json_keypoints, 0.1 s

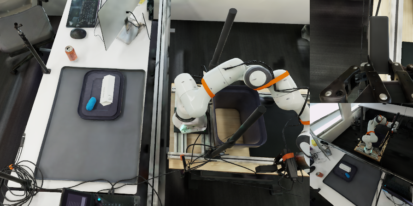R 295 495 117, 4 -44 -90, -99 -11 1, 27. Camera 609 -148 1454, -45 -3 -89, -7 100 0
{"arm": {"points": [290.1, 547.2, 225.1, 318.3, 497.4, 117.0, 271.6, 492.4, 117.3]}}

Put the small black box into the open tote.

{"arm": {"points": [290.3, 548.4, 229.2, 303.7, 497.0, 121.1, 283.8, 495.1, 121.4]}}
